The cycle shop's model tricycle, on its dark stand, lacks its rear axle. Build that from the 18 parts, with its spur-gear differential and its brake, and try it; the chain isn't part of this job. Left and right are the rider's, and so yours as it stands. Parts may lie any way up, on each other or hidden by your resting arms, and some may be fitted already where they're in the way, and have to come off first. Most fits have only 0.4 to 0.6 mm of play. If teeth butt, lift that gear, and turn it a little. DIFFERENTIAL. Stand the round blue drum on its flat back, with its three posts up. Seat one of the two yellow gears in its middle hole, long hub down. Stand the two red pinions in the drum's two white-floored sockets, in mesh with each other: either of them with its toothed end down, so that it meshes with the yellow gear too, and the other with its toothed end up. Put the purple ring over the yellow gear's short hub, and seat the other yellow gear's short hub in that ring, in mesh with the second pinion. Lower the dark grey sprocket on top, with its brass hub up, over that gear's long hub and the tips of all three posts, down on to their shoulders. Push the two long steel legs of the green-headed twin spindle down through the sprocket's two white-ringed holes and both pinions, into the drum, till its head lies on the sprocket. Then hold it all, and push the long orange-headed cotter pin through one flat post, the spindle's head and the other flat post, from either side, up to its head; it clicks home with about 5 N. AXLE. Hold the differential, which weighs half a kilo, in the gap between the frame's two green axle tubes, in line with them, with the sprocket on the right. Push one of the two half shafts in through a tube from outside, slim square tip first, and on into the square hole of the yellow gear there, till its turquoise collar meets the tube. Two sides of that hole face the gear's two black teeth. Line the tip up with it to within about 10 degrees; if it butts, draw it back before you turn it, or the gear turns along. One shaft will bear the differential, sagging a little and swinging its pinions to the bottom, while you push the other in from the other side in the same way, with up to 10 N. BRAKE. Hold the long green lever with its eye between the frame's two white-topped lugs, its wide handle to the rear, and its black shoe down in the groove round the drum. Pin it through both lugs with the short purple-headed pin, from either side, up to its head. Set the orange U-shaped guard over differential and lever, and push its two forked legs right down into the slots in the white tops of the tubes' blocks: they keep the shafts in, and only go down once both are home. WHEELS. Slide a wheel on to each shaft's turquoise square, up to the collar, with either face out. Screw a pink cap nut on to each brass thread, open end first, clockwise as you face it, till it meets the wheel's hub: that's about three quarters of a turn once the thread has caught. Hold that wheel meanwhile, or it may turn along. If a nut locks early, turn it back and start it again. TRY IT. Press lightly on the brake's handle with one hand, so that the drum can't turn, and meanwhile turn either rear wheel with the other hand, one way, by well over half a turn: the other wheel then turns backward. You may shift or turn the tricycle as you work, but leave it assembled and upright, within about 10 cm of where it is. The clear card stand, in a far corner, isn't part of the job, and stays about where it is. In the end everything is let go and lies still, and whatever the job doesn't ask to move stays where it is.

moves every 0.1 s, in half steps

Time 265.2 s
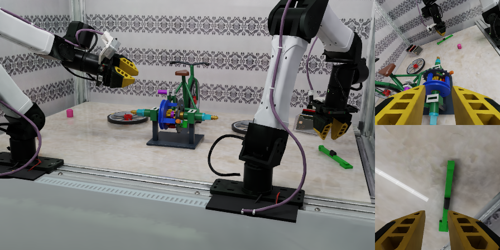C515 R598582527492599509597505524026 L466541546597524492482541411029

R539518461483512482500 L494460453470498481500
R537518460484510484500 L497480478473494490500
R535518460484510484500 L497498492475490496500
R532516464485508486500 L498504501478486499500
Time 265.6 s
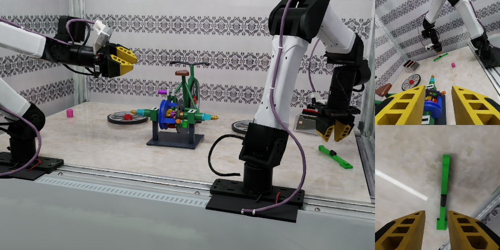C515 R600583525495600508598503521026 L466532537598511484481536409029

R524510473487506487500 L499508504480486498500
R516504484490502491500 L500506506482484498500
R509502489494502494500 L499506511482482498500
R504500494 L499504511483482500500
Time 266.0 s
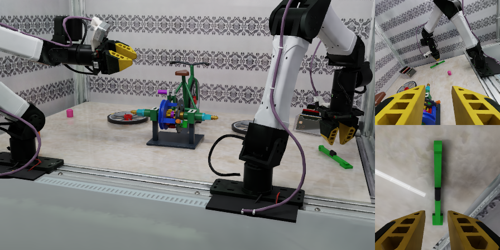C515 R603584523499600504598500519026 L466528533598504479479533408029

L501502515483480500500
L504506518483480500500
L505510520483480500500
L503520528484476503500
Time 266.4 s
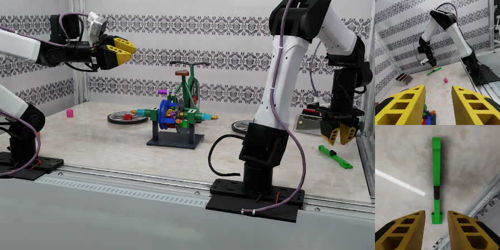C515 R603585522500600503598500519026 L466524528597499475476531408029

L504524537487474506500
L504528543488472508500
L505532545488472508500
L505532545489472510500
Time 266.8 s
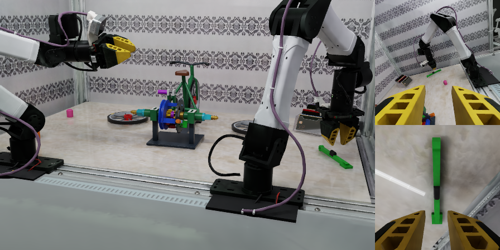C515 R603585522500600503598500519026 L466523528597497475477531408029

L505534545489472510500
L506530540491474510500
L504528537491478510500
L503520528494484506500
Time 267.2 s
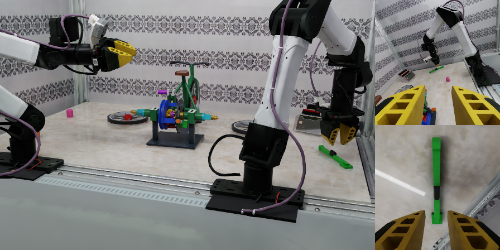C515 R603585522500600503598500519026 L467526531598499482482527405029

L503512520496488506500
L500506513499492503500
L501502508
hold
